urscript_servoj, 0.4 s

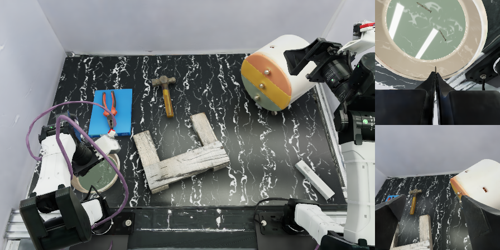R joints -5 59 77 -22 -19 20, 329 -260 441, 97 25 -5, 21 -92 -34, 91. L joints 18 67 46 -69 6 77, 148 369 86, 5 -10 -99, -84 -54 1, 0. Camera -172 33 944, 50 0 -86, 1 -100 0
servoj([-0.0791, 1.0312, 1.3437, -0.3807, -0.3256, 0.3559]) # right
rq_move(2) # right
servoj([0.3145, 1.1629, 0.7966, -1.1964, 0.1082, 1.3376]) # left
rq_move(254) # left

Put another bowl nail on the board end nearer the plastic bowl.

servoj([-0.2326, 1.1071, 0.7916, -1.2054, 0.0807, 0.8534]) # left
rq_move(255) # left
